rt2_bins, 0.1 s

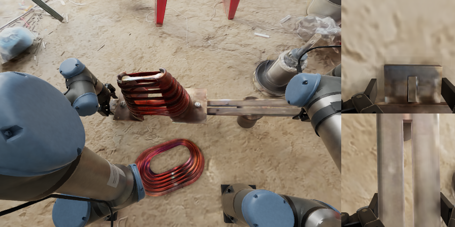R 344 -472 176, -1 0 -100, 99 -11 -1, 73. L 420 286 11, -1 -14 -99, 99 -10 0, 82. Camera 83 -9 773, 37 2 -93, 2 -100 -1

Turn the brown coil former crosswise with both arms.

0 131 128 128 128 128 130 160 125 128 128 128 128 130 19
